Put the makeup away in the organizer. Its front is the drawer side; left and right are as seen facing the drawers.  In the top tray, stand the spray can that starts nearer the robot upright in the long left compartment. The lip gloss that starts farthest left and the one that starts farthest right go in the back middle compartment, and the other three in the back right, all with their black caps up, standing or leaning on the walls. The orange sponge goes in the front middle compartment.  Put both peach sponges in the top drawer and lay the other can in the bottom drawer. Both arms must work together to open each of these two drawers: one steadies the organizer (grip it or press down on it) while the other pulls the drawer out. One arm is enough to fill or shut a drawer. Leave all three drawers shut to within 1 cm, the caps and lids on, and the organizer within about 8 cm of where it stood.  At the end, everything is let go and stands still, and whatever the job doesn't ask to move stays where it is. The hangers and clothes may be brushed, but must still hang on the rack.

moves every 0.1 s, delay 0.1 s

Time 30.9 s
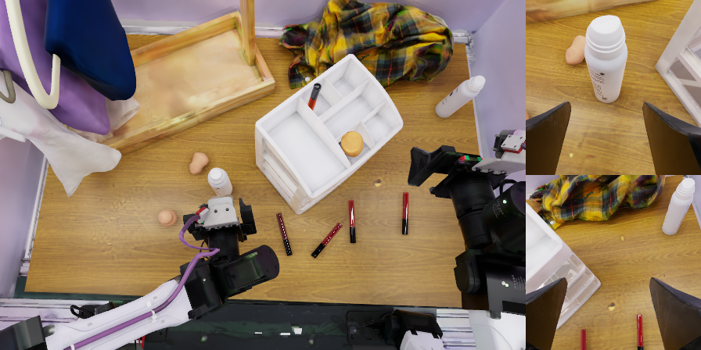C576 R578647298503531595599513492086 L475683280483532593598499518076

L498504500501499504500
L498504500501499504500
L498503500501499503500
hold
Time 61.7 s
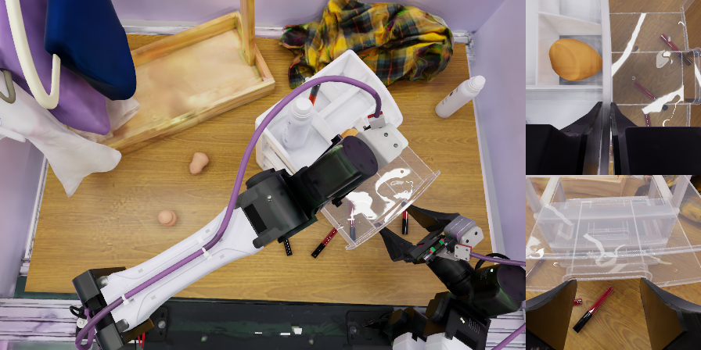C576 R562669271439505579579502561065 L537652292560561551564502423008

R498497496501498500511
R498497496501498500511
R498497497501497500512
R497497497501497500511
R497497498500497500511
R497497498500498500511
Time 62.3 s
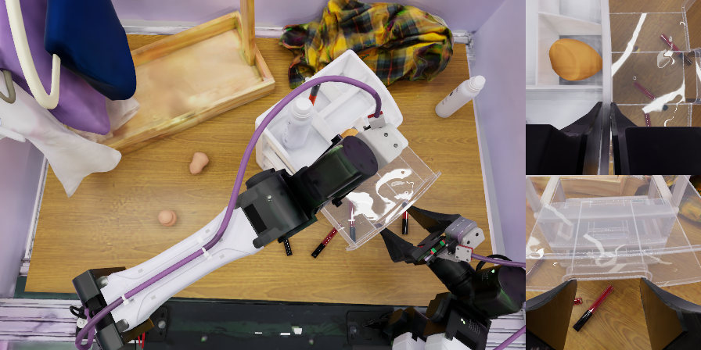C576 R562669270439505579579502561065 L537652292560561551564502423008

R497497498500498500511
R497497498501498500511
R497497499501498500511
R497497499501498500511
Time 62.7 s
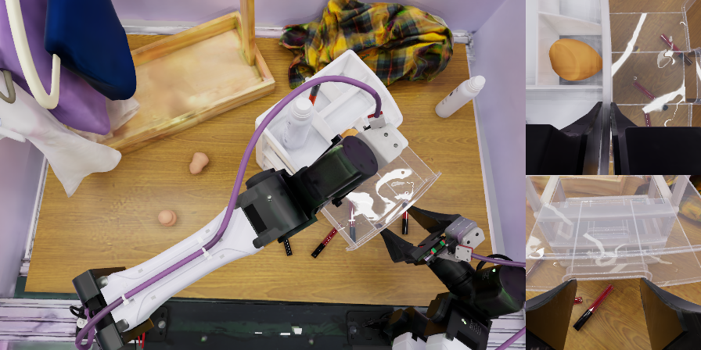C576 R562669270439506579579502561065 L537652292560561551564502423008

R498497499501498500511
R498497499501498500511
R498497499501498500511
R498497499501498500511
R498497499501498500511
R498497499501498500511
R498497499501498500511
R498497499501499500511
R498497499501499500511
R498497499501499500496 L500500500500500500522
R498498499 L500500500500500500522
R501502495498501501500 L500499501500500500520
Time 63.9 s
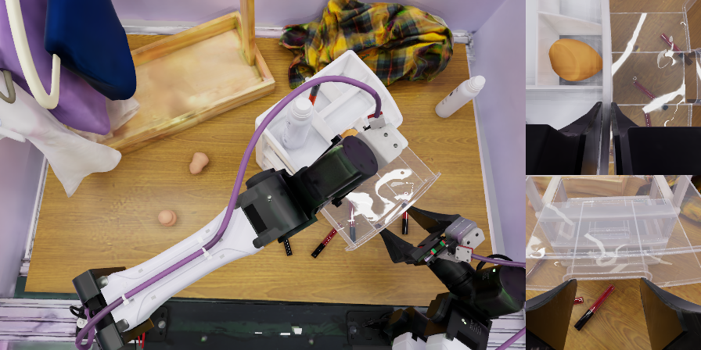C576 R560667269434504575575500566063 L536654291559563551564503423028

R509514496492509502500 L502493501
R513522493484516502500 L502490502502500497500
R515527490478521502500 L502490502502500497500
R502531479470518499500 L502490502502500497500
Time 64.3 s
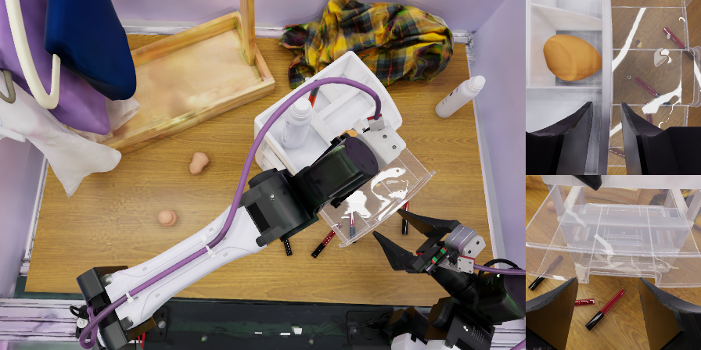C576 R558664265433504574574501567063 L536655291558564550564503423029

R490537468463514497500 L502490502502500497500
R476542450459504492500 L502490502502500497500
R468547434456495487500 L502490502502500497500
R473548425459486482500 L502490501502500497500
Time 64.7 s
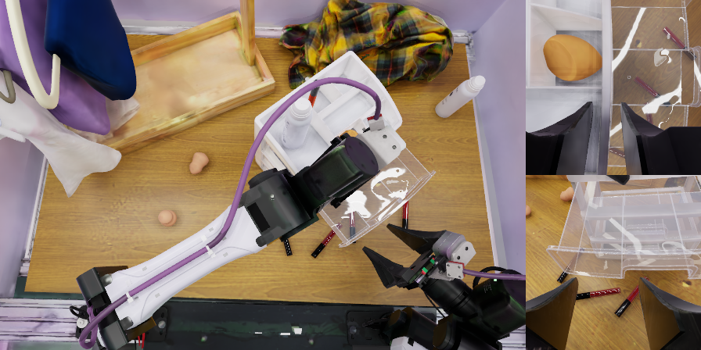C576 R548663254430521568571513569063 L536655291558564550564503423029

R480547422462480477500 L502491501502500497500
R491543431469476474500 L501492501
R497540438474471472500 L500493500
R500536456480469471500 L499494500
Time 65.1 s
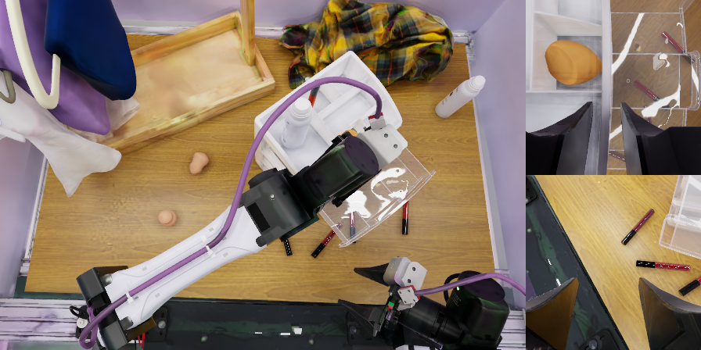C576 R535666231414542530542523588063 L537654292559562551564503423029

R501533470486468471500 L498495499
R491532487494467473500 L498496499
R481532500502468476500 L498496499
R460535513508470481500 L498498499
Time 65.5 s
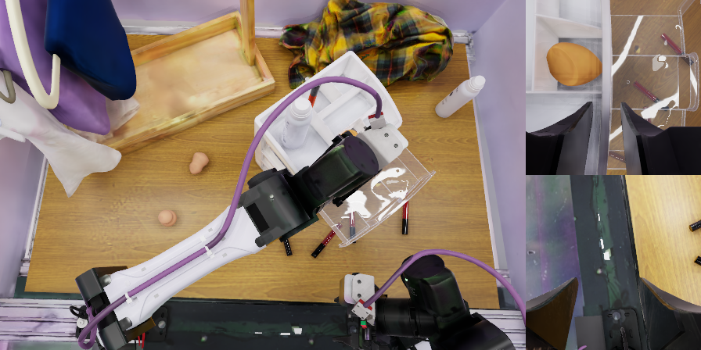C576 R529670219419556483503533594063 L537653292560562551564502423029

R443537522513472486500
R428539531516480492500 L499503500
R419540537517488498500 L500504500
R416534544519497505500 L500503500
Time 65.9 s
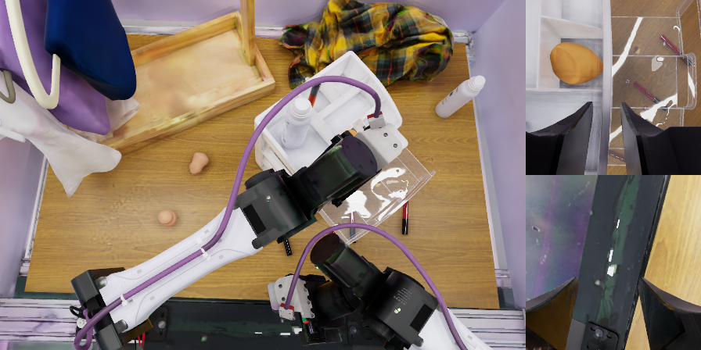C576 R509678220434562457473534590063 L537652291560561551564502423029

R415527549518503509500 L500503500
R416518559517509513500 L500503500
R418513565515512515500 L500503500
R424508573514516517500 L500503500
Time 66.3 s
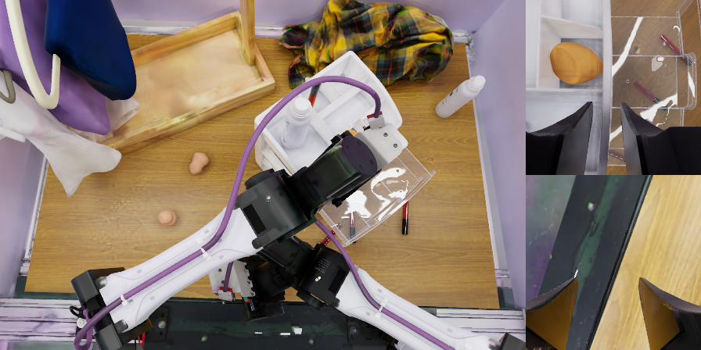C576 R483683231427556460467523592063 L537652291560561551564502423029

R429503579513517518500 L500502500
R435499587512519519500 L500502500
R440497593511521520500
R450506587510520517500
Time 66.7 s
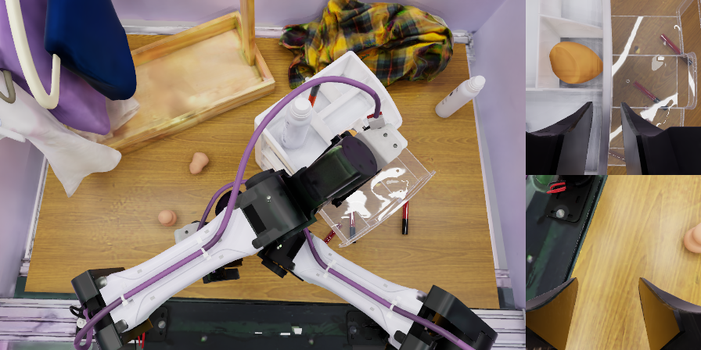C576 R461682251413541471473510596063 L537652291560561551564502423029

R458516578508519513500
R471525555506515506500
R481529537504513501500
R493523524503511498500
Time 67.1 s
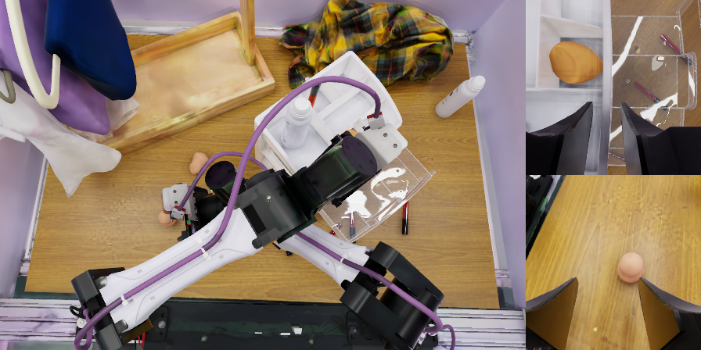C576 R450687266407531479479504598063 L537652291560561551564502423029

R498516520503511497500
R501512520504511497500
R502513519504511496500
R504515519503511496500
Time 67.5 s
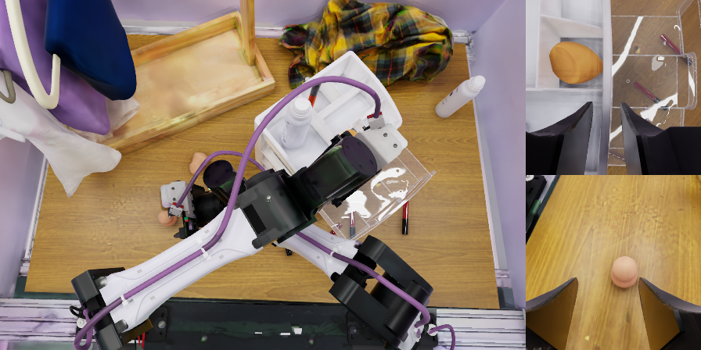C576 R448687267407529479479503598063 L537652291560561551564502423029

R504515519503511495500
R504515518503511495500
R504516515502510495500
R504514513502509495500
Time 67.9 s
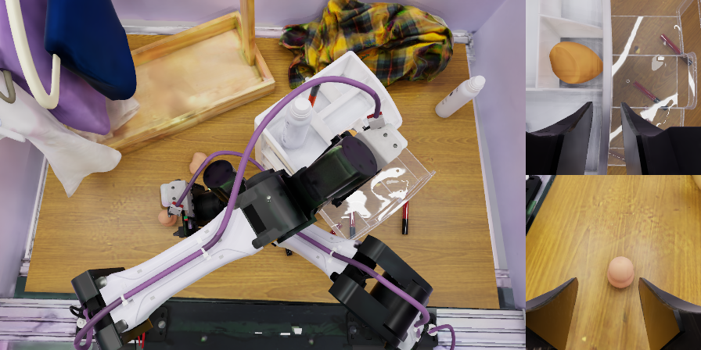C576 R448688268406530483483502598063 L537652291560561551564502423029

R504512510501507496500
R504509507501505497500
R504507503500503498500
R503505501
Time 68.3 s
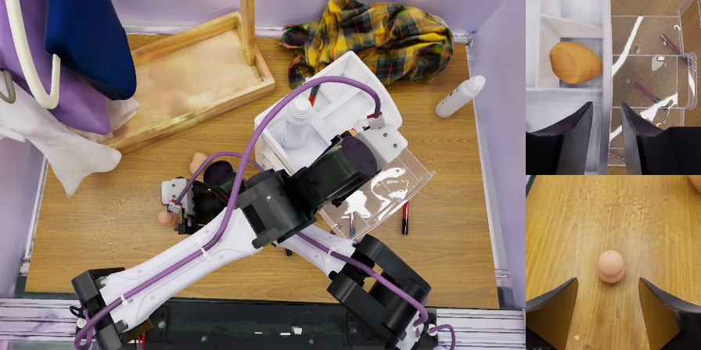C576 R449690271406533488488501599063 L537652291560561551564502423029

R501502500
hold
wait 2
R493503501501500501500
R486508503501501502500
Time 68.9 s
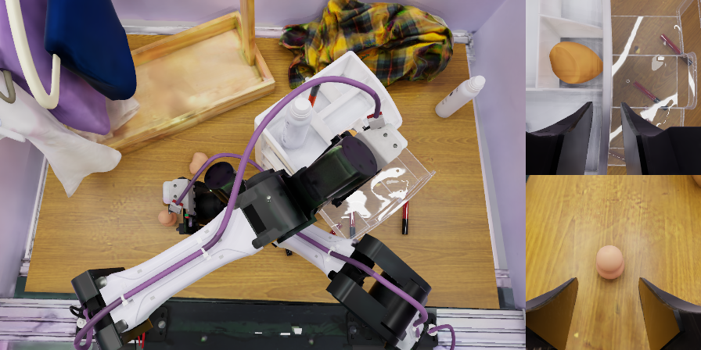C576 R449691271407534489489501599063 L537652291560561551564502423029

R475522501
R466530498501500501500
R465523496
R468512493502498503500
